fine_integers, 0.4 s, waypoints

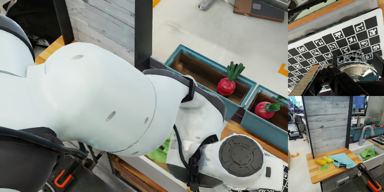R 566 -459 89, 29 -10 -95, 35 94 0, 60. Camera 235 -401 876, 42 32 -85, 60 -80 0
56606,-45895,8918,5031,27870,-727,6025

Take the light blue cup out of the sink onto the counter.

53727,-29472,10486,3434,29814,692,6015
